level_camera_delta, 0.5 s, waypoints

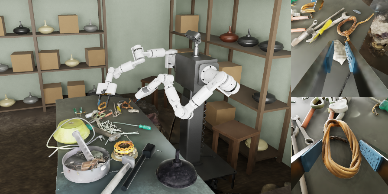R -339 788 1983, -16 71 -68, -95 9 31, 68. L -70 723 1909, -56 69 47, 64 -1 77, 20. Camera 821, 0 34 94, 100 0 0

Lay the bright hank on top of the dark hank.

R516452511501501500478 L499499497501499502501
